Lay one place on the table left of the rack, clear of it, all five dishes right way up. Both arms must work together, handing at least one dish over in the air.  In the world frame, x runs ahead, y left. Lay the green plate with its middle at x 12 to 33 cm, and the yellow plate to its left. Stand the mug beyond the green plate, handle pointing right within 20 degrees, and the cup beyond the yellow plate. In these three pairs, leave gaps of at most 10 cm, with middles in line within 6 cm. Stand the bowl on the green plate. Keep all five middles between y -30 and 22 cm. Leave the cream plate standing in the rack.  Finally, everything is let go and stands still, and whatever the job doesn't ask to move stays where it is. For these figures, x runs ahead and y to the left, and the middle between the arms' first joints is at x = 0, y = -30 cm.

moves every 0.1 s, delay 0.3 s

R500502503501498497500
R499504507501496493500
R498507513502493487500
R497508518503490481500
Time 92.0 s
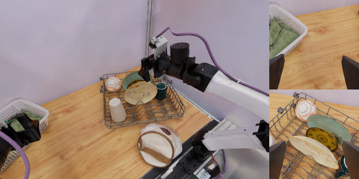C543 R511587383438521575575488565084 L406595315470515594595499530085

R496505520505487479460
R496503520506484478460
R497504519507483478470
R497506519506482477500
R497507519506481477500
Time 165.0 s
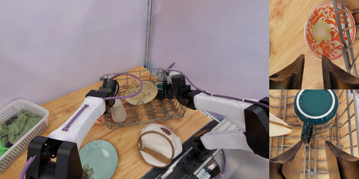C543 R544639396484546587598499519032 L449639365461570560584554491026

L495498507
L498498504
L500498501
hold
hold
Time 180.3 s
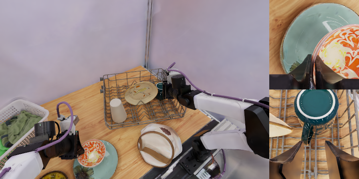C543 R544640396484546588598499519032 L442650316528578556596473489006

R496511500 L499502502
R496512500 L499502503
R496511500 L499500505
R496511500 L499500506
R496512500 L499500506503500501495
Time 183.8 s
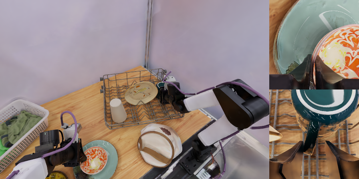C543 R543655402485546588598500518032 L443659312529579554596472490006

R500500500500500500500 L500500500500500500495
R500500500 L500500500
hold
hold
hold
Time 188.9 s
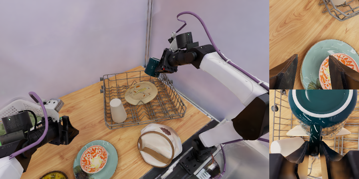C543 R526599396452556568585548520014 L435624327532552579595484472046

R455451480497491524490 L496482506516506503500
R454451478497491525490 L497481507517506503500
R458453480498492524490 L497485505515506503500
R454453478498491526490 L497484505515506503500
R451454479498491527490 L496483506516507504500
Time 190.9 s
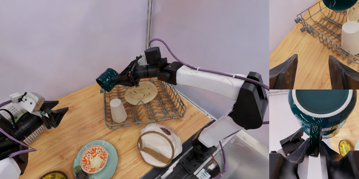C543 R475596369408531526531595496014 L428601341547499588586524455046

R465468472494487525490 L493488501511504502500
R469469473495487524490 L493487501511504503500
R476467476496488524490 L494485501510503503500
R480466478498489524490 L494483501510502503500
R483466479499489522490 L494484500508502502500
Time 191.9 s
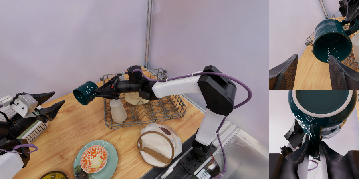C543 R455604359401511505510597476014 L426593344557482580578543454046

R493474483501492515490 L493497501
R493474483501492515490 L492498501501499498500
R496471484502493514490 L493497500
R498468485503494513490 L493498500
R499465485504495513490 L494500500
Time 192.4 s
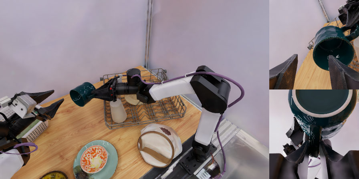C543 R452605357400505502505596473014 L426591344559480578576546455046

R499465486505495512490 L493501500499499497500
R499467487505495512490 L493502501498499497500
R499468487504495511490 L494502501498499498500
R499469488504496511490 L497501501
R500473492504497509490
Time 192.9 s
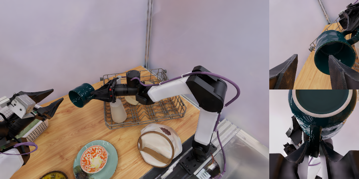C543 R452605357400503500503596471014 L425590344559478578576547456046

R500477497504499508490
R501481501503500506490
R500485502503501504490
R500490502502501502490
R501495502
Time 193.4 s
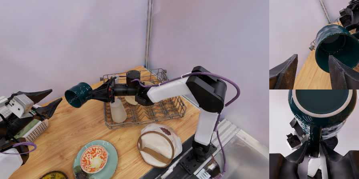C543 R451600353400496495498596473014 L424591344558478578577546456046

R501499502
R501500502 L500498499
L500498499
L500498499
L500498499
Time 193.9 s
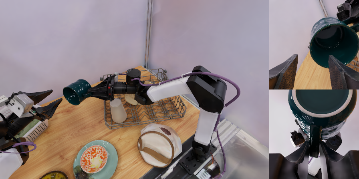C543 R451597353400493495495597475014 L424591344558479579577544455046

L500498499
L500498499
L500498499
L500498499
L500498499
L500498499
L500498499
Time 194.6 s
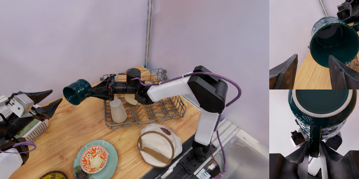C543 R451597353400494495495597475014 L424591344558479579577544455046

L501498499
L504500510501499501496
L507502521502498501500
L511504530
L511509534
L507518533496498497500
L502522530495497497500
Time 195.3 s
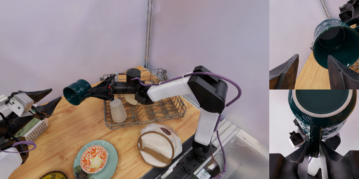C543 R451597353400494495496597475014 L424590345558479579577547456043

L501520526495497497500
L502518523496497497500
L504517520496498497500
L503517517496498497500
L502517517496498498500
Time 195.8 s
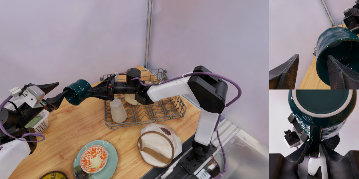C543 R451597353400494495496597475014 L428589353558477578576549458043

L502517518496498498500
L503517517496499498500
L503517515496499498500
L502517513496499498500
L502516512496499498460
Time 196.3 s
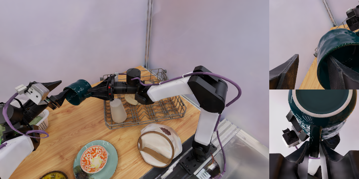C543 R451597353400494495496597475014 L429589357557477579577549459043

L502515511496499498460
L502516510496499497471
R501506496 L497512509496498496493
R500506496 L497512509495498495494
R500506496 L497512509496498495494
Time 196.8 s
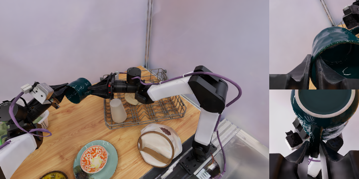C543 R451596355400493498493597475014 L431591358559478578575550458007

R500505495 L497510508496498496494
R500504494 L497508506496498496494
R501502494 L496505504497498496494
R501501493502498501490 L496504503497497496494
R501501493502498501490 L496504503497497496494
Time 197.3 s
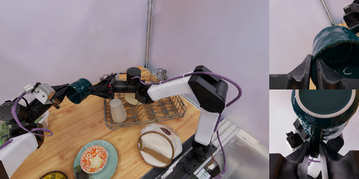C543 R451597355400495499495596474014 L431593359559478578575550457007

R501501493501498501490 L496504503497498497494
R501501494501498501490 L496503503498498497494
R500501494 L496502503498498498494
R500500494501497501490 L497501502499498498494
R500499494502497501490 L497499502
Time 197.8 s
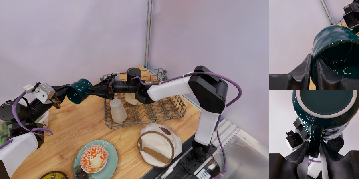C543 R451597356400494499495596474014 L431593360559479578576548456007

R500499493502497501490 L497499502
R500499493501497501490 L497499502
R500500494501497501540 L497499501
R500500494501497501540 L497499501
R499503495500498499540 L498497500
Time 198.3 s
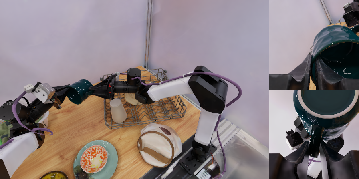C543 R451597356400494500495596474015 L431594360558479579576547456006

R498513509495503494512 L506484494508502506495
R497517517493506492508 L511475489511505509495
R497517517492507492500 L512474489512506509495
R497516515492506492500 L511475489511505509495
R497515513493505493500 L510475489511505509495
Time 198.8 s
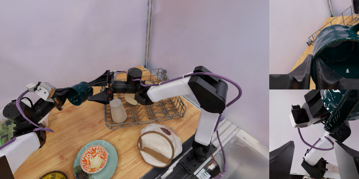C543 R452593349401487490489598481061 L427601363551483584583535457006

R498513511494504494500 L509478491509504507495
R510510508496503496500 L506483493507503506495
R522508504497501497500 L503492497504501503495
R536507502501500496500 L500500500
R544503498506498495500 L498505502
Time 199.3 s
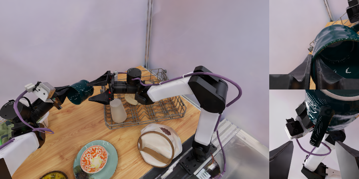C543 R452596352401492494493597477062 L430595361556480581579543456006

R536500494507496496500 L497506503
R524506491512493492521 L496509503495497498495
R512517491516491487521 L495511504493496497495
R506526493519491481515 L492517504486493496495
R504521495521491481500 L489521505480489495495
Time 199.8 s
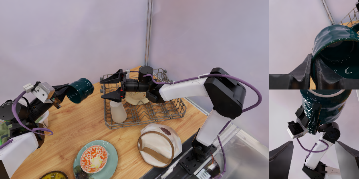C543 R464596356400496500496598478066 L431593360557478579577547457006

R505516495523491481500 L487523504476486494495
R506516495523490481500 L486525504474485494495
R507519496523490480500 L487528503473485495495
R507521498522490479500 L488529503472485496495
R507523500522491479500 L489528500472486496495
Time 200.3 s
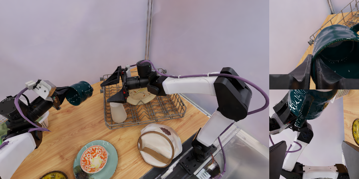C543 R466602356402517497518598498083 L428597360550489586581539457006

R507526502521491478500 L491525497473487497495
R506531502520491476500 L492523494473487497495
R507533503519491475500 L494522492474488497495
R507531502519491475500 L495520491474489497495
R507528501519490476500 L496521490474489497495
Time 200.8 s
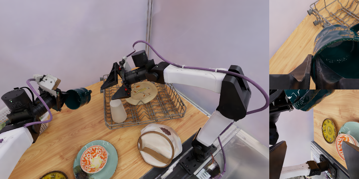C543 R469604358408539498537590524083 L424607361534515593590523463006

R508526502519490476500 L496523489474489497495
R508525503519489476500 L496530489472489496496
R509524504518489476500 L497538489471489495496
R509523504518489476500 L496544489469489494496
R509522505518489475500 L497546486469489494496
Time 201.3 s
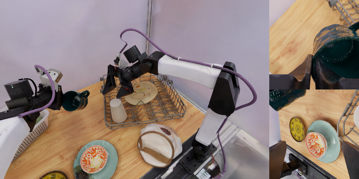C543 R471609361421561504556569545083 L421609359519539590595515474005

R509521506518489475500 L499543484469488493496
R509520507517489475500 L500541483470487493496
R510520508517489475500 L501540482470487493496
R509520510517489475500 L502544480470486493496
R507520511517489475500 L502548478469486493496
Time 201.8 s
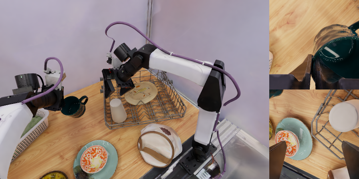C543 R473613365439578514566541563083 L417618356507564577598509484005

R502521512515490477500 L503553478472487493496
R499522512512491480500 L504552479476490493496
R497521510509492483500 L506548481481492493496
R497519508507493486500 L507541484484493493496
R496514504506494489500 L508536487487494494496
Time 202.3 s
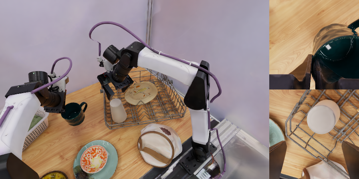C543 R475617369457587525566511574083 L415629353497582557600506496005

R494513502504495492500 L509537488488496493496
R491513501502495495500 L510537488489497493496
R489513501501496496500 L510536488490498493496
R488514501500496497500 L509535490491498494496
R487513501500497497500 L509533493493498494496
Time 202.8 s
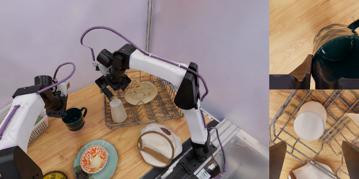C543 R474621373467589531564497577083 L414636351494587550600506502005

R488513501500497497500 L508531495494498494496
R489512500500497498500 L509529495494499494496
R492511498500496498500 L509525495494499494496
R493510497500496498500 L509523494494499494496
R493510497500496498500 L509523494493499494496
